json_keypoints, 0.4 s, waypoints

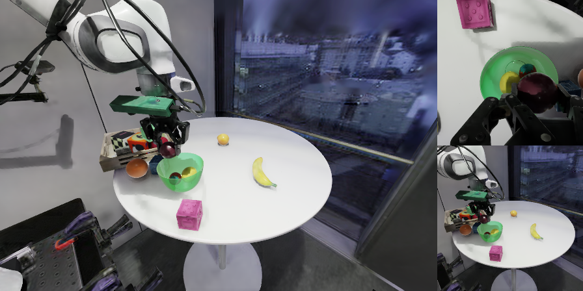R 447 -1 147, 0 1 -100, -52 85 1, 54. Camera 259 -417 400, 60 64 -48, 73 -69 -1
{"arm": {"points": [446.5, -2.4, 266.6, 466.0, -32.8, 146.3, 427.1, 30.7, 147.0]}}

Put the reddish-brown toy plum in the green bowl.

{"arm": {"points": [448.5, -17.4, 260.1, 458.3, -30.6, 140.0, 439.2, -2.0, 140.2]}}
